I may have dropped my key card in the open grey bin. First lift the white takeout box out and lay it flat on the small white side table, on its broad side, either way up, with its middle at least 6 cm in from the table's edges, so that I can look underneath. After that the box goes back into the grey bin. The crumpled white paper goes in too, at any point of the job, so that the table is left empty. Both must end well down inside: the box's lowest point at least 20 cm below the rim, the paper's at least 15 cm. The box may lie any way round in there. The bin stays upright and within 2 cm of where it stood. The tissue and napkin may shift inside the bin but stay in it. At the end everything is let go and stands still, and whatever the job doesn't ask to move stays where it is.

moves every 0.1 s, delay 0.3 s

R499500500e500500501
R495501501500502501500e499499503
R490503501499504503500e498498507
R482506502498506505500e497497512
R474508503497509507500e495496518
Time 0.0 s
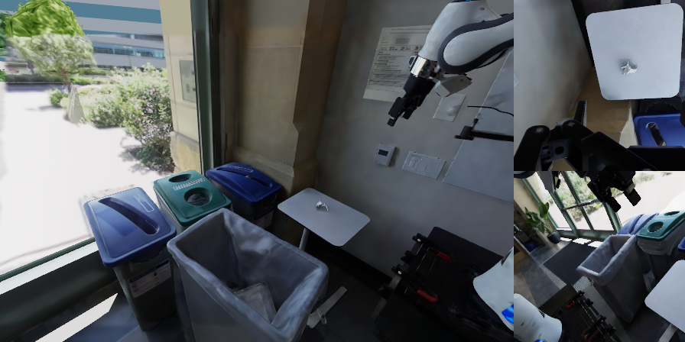C526 R631539441504594533417521449089e677456311

R466509505496512508500e492495524
R460511507496514510500e490494529
R454513508495517511500e486494534
R449516508494519511500e483494538
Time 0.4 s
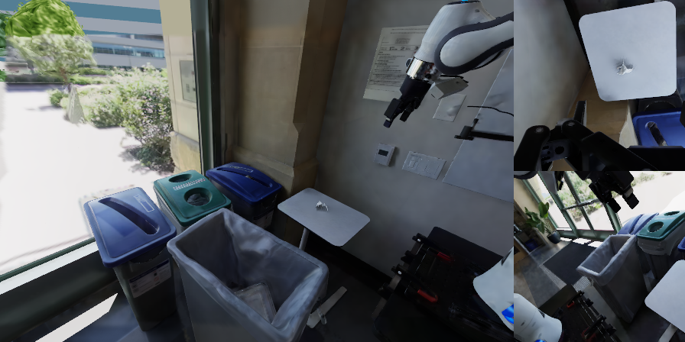C526 R626541439502595531413516454089e676455314

R444519507492521511500e479495541
R440521506491523512500e475496543
R435524504491525511500e471498544
R432526502490527511500e467500543
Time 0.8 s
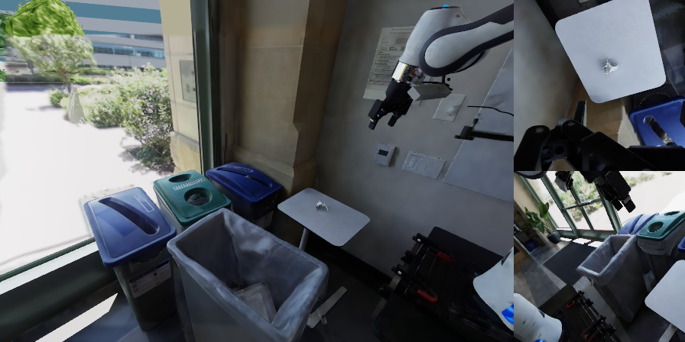C526 R614545439498596526406507466089e673454321

R429529499490529510500e462502543
R427531496489530509500e458504541
R425534493489532507500e454507539
R424536489489533506500e450510537
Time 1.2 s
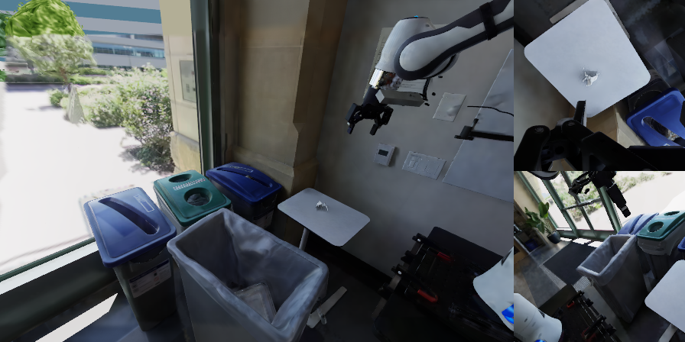C526 R596552437493598518401494489089e666453331

R422539485489533505500e447513534
R421542480488534504500e445516530
R422544476489534503500e442519525
R424545474490535502500e440522519
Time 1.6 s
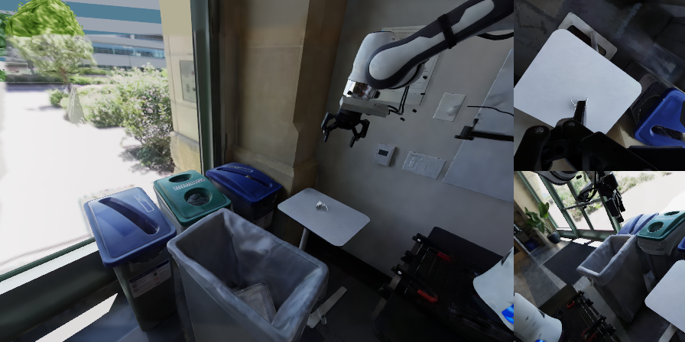C526 R573564431490599509404488525089e653455341

R427546471491535500500e439524513
R431547469491535499500e440527509
R434548466492535498500e441529504
R437549464493534498500e442531500
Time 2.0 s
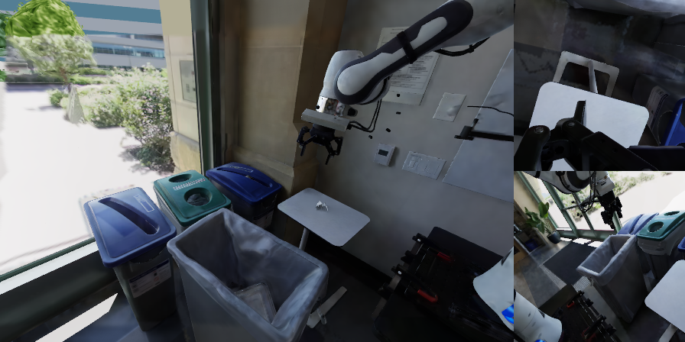C526 R552578420489599501417491556089e637460347

R441549463494533497500e444533495
R445549461495532497500e447534491
R449548461496531496500e450535488
R453546461496530496500e454535485
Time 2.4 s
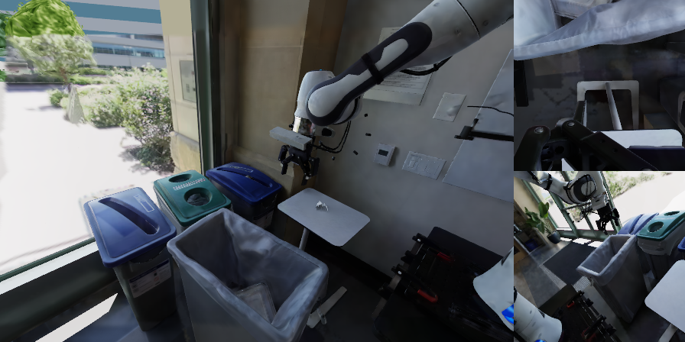C526 R536590408491600496437498577089e624466347

R457544462497529496500e457535483
R461542463498527497500e462534481
R465540465499525497500e466532481
R469537467499523497500e470531481
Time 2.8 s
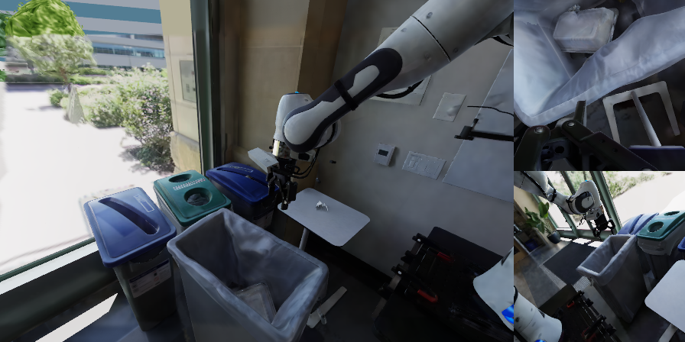C526 R522606391495600492465506593089e609476343

R473533470500521497500e474529482
R477529475500519498500e478526483
R480524479500516499500e482523484
R483520483500514499500e485519487
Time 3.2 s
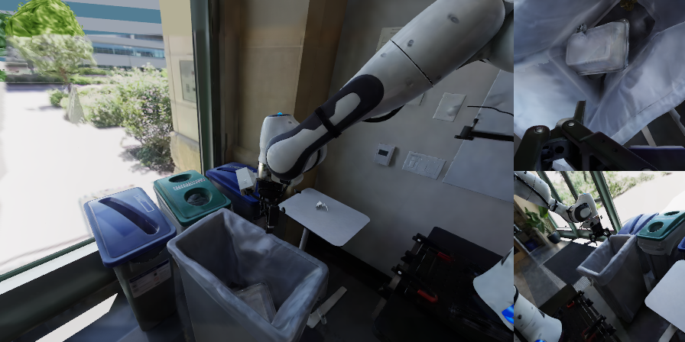C526 R514618378498600492486508599089e600484337

R486514488501511500500e489515490
R488509494501508500500e492511493
R491504499500506501500e495507496
R493500502500504501500
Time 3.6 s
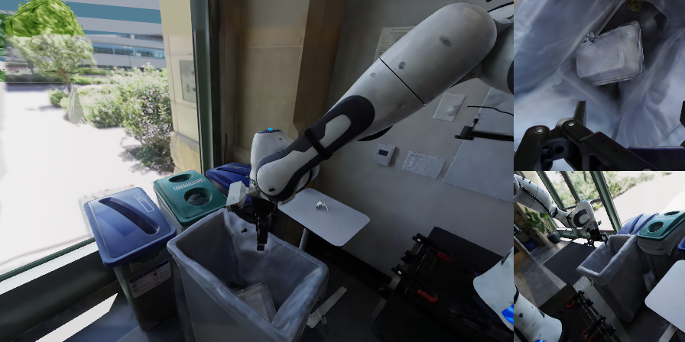C526 R511625372499600492498508600089e596489333

R494499503500504501500
R494498502500503501500
R495498500
R496499499
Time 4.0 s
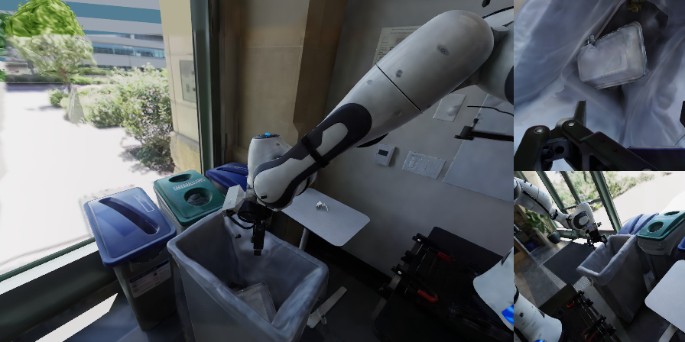C526 R510627371499600493502507600089e595491332

R498500499
hold
hold
hold
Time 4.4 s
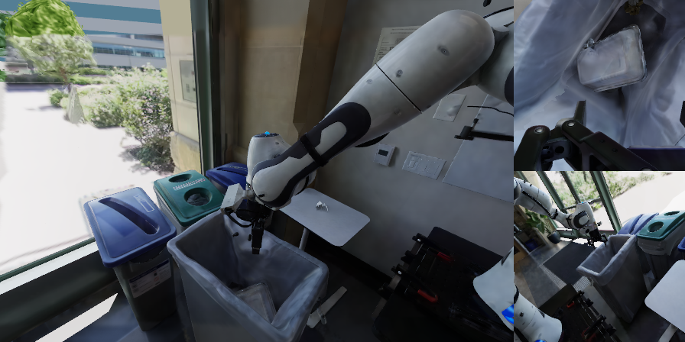C526 R509626370498600492504508600089e595491331

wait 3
R500512503498500499500
R499524505496501499500
R499538508494501498500
R498548511492501498500
R497550511491500499500
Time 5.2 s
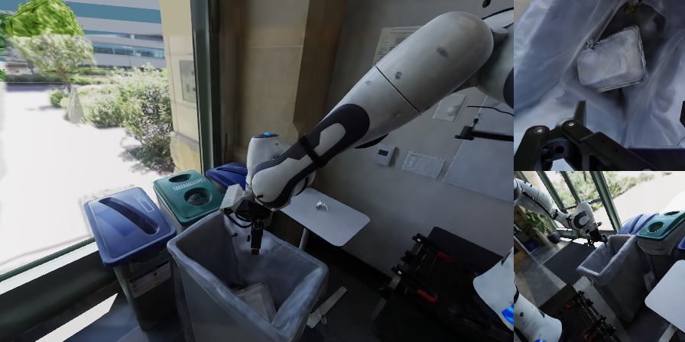C526 R509628371498600492505508600089e593494332

R495551511491499499500
R494550509491499499500
R492549507491499500500
R492550504492499500500
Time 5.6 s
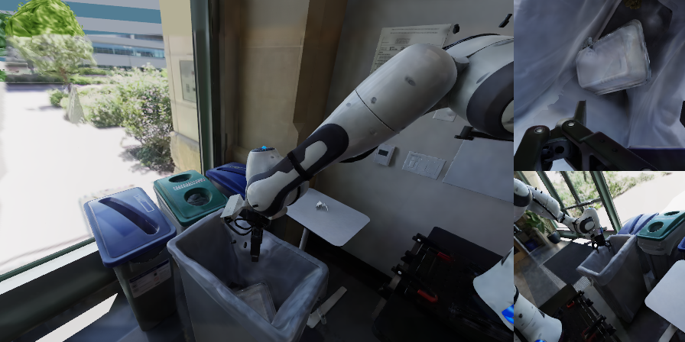C526 R510642374501599487509513599089e589503336

R493550502494498501500
R493551501495498501500
R493551500496498501500
R493551500497498502500
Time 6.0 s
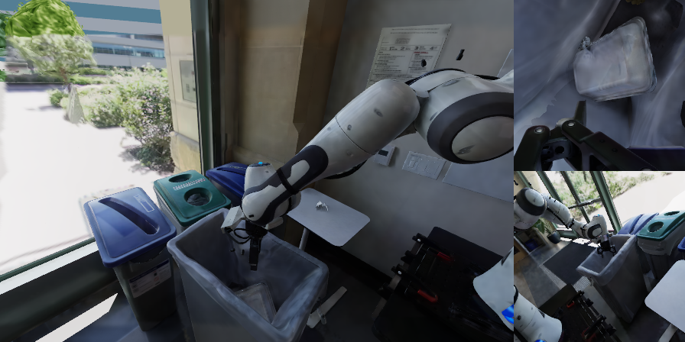C526 R510656376502598481510518598089e586515342

R492549500498498502500
R492536501498498503500
R491531502498499503500
R491526503498499503500
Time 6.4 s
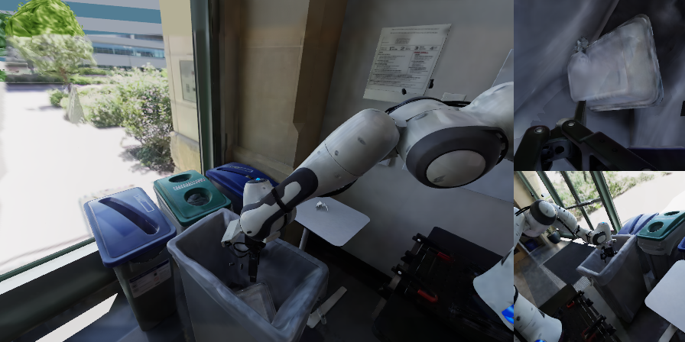C526 R510671376504598480510520598089e584527344

R491524503499499503500
R493522503499499503500
R494519502499500503500
R494515502498500503500
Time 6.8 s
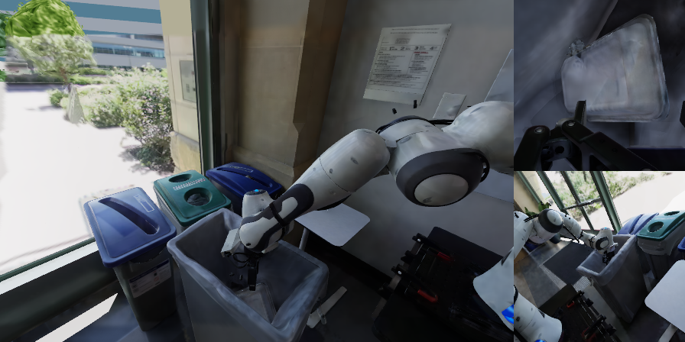C526 R510678376504598479509520598089e584535345

R494512502498500503500
R494510503499500503500
R495510502
R495511502
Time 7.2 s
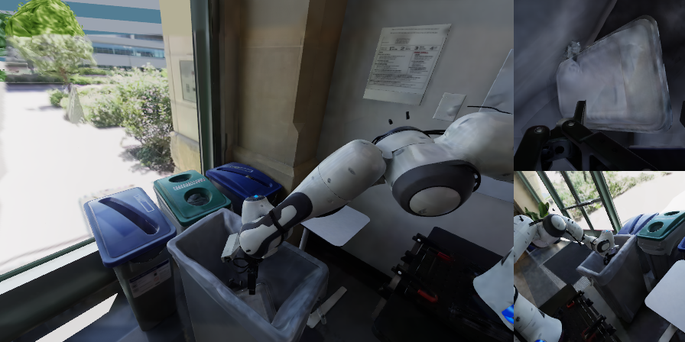C526 R509684376503598479508520598089e585541346

R495510502
R495507502
R496505502
R496502503
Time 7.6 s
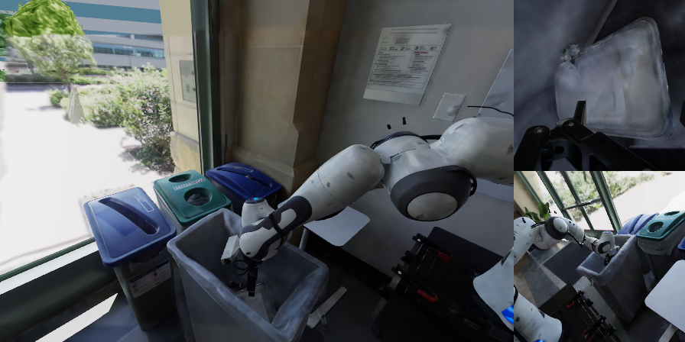C526 R509687375503598479508520598089e585544347

R496501502
R496500502
R496501502
R497501502
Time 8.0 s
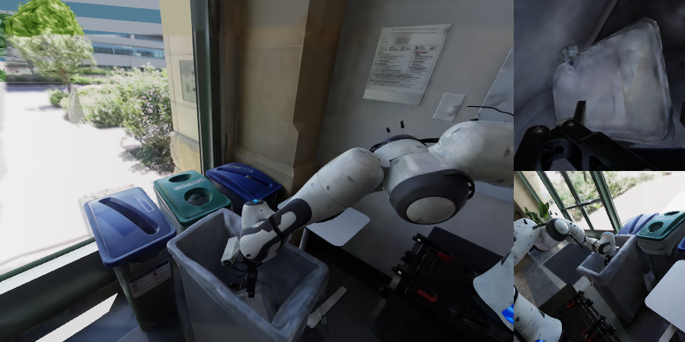C526 R509688376503598479508520598089e585546347

R499501502
hold
hold
hold
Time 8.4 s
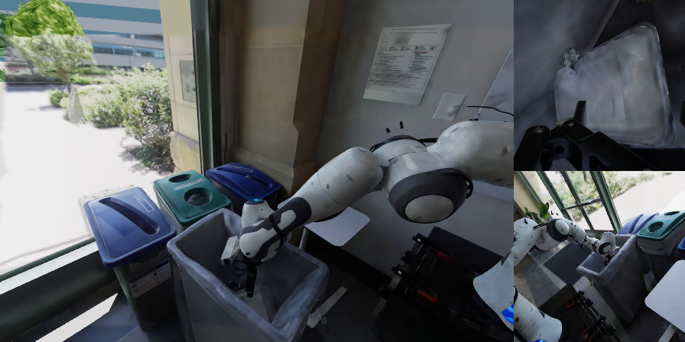C526 R508688376501598478509521597089e585546348

hold
hold
hold
hold
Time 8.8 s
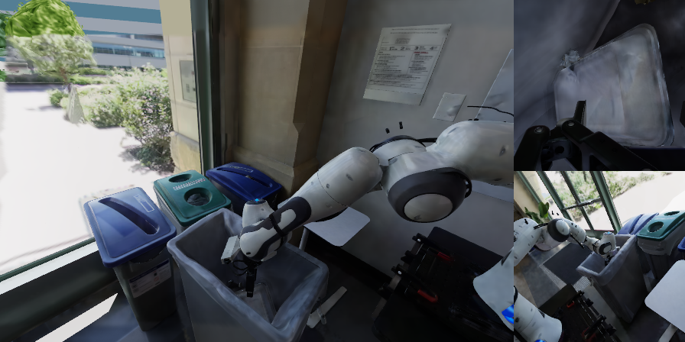C526 R508688376501598478509522597089e586546348

R501511501
R501520501501498499500
R501522501
R501524501
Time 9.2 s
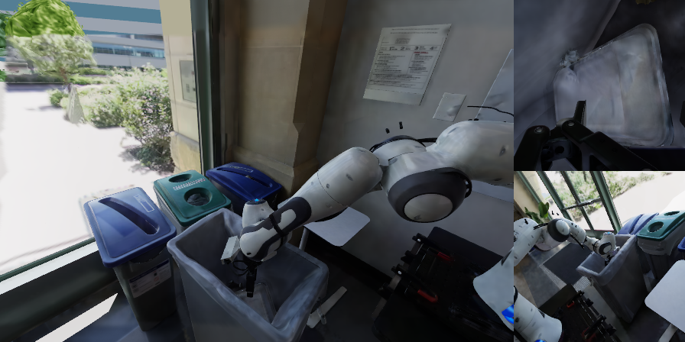C526 R508688376501598478508522597089e586547348

R500523500
R498519501
R498513501
R498511500
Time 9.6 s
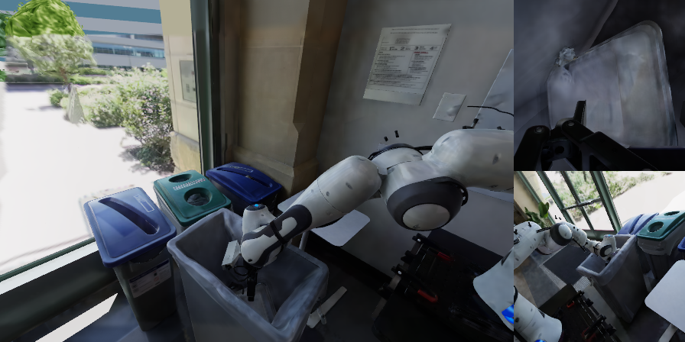C526 R509694376502598479505521598089e587552348

R498509499
R498509498
R499508498
R500509497
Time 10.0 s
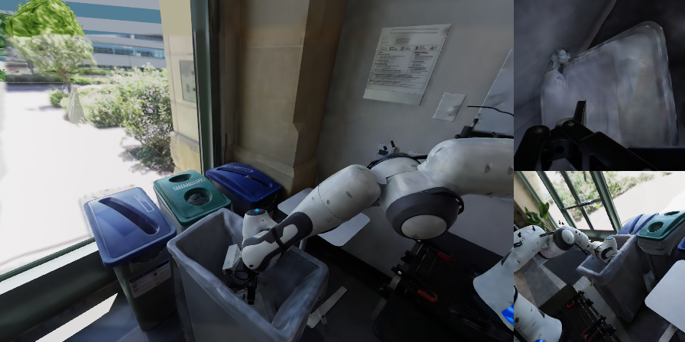C526 R509698376501598480504520598089e588557348

R501509497
R501506498
R501504498
R501501498
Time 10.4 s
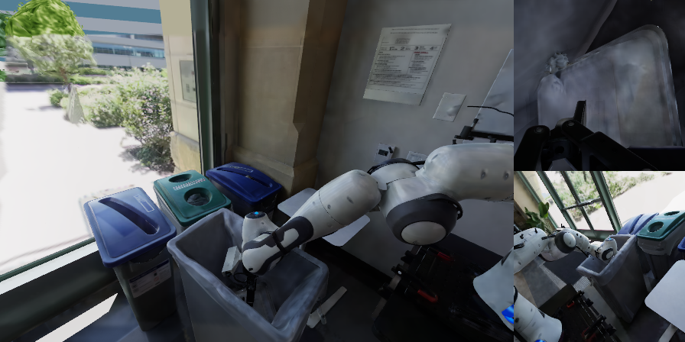C526 R508701375500598480504520598089e589561348

R502499498e502502506
R502499498499501497500e502500505
R502498498499501498500
R501498499
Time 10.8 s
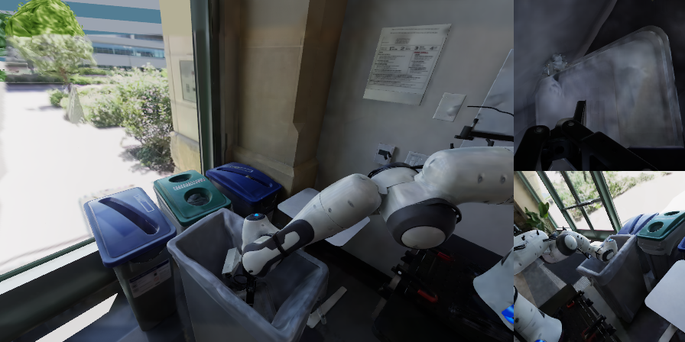C526 R508702375500598480504520598089e590563349

R501499498
R501499497
R501499498
hold
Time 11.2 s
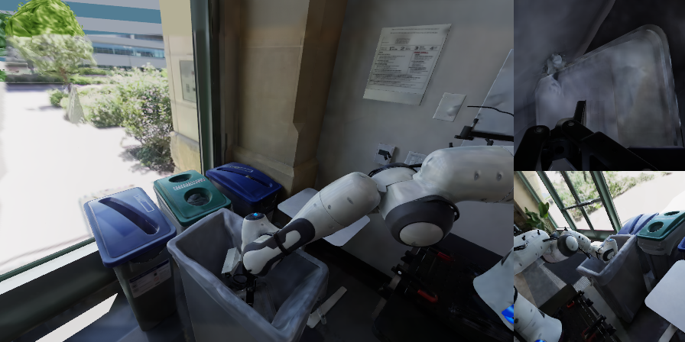C526 R508702375501598480505520598089e591563350

hold
R501499500500500500460
R501499500500500500460
R501499500500500500460
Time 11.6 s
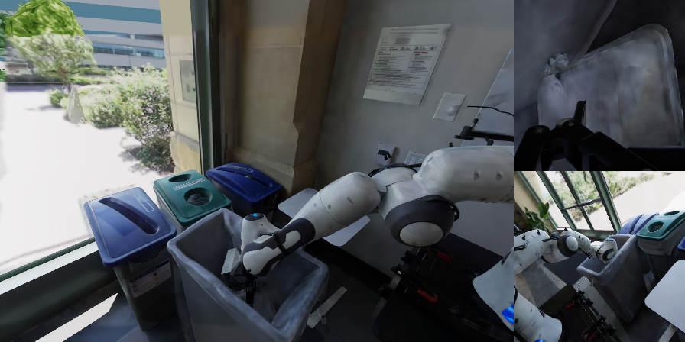C526 R508702375502598480505520598089e591563350

R501499500500500500460
R502500500500500499460
R502501500500500499460
R502501500500500499460
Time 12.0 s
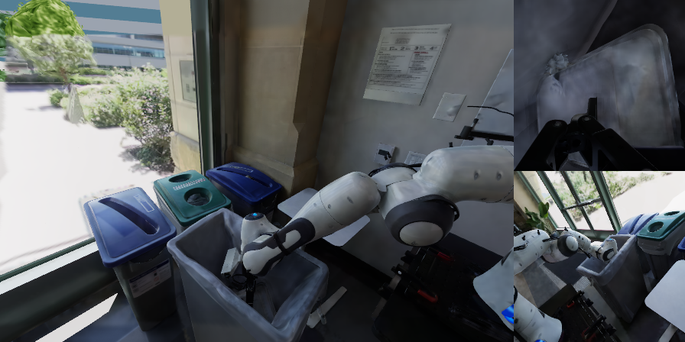C526 R508702375501598479505520598069e591563350

R502501500
R502501500
R502501500
hold
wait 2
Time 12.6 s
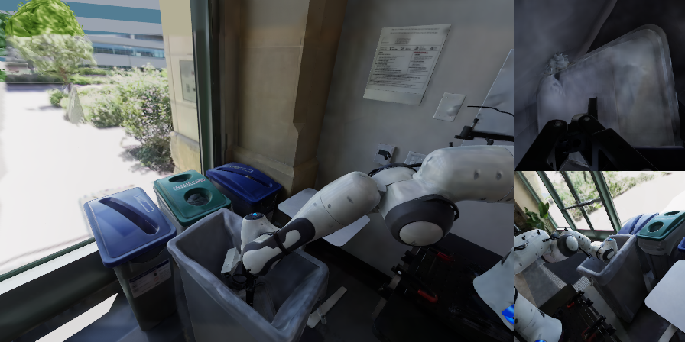C526 R508702375502598479506521598069e591563350

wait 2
R501499500
R500497500
R500494500
R500492500
R500490500
R500488500
R500486500
R500486499500500501460
R500486499500500501460
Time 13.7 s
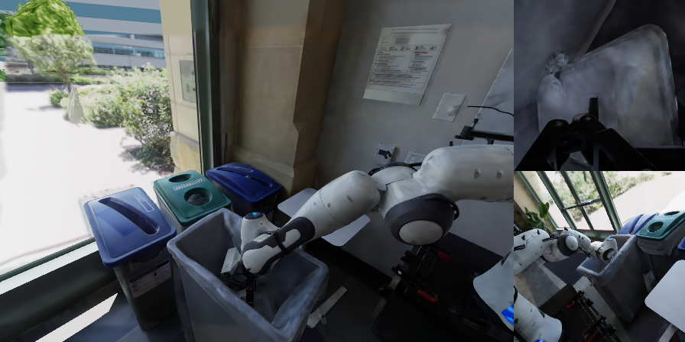C526 R508701375502598479506521598067e590562350

R499486499500499501460
R498486498500499502460
R498486498500499502460
R498486498500499502460
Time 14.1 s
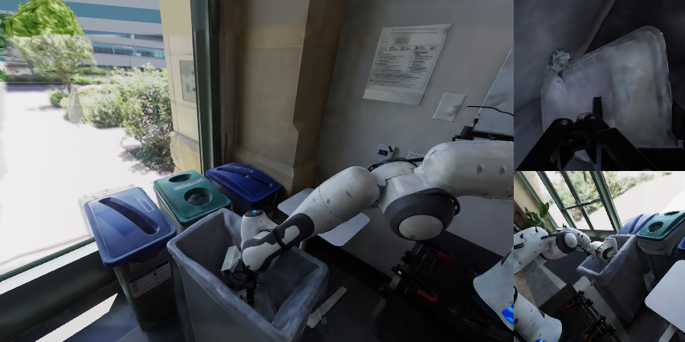C526 R509699375503598479507521598061e589559350

R497485498501499502460
R496485499501499503460
R496485499501499503460
R496485500501499503460
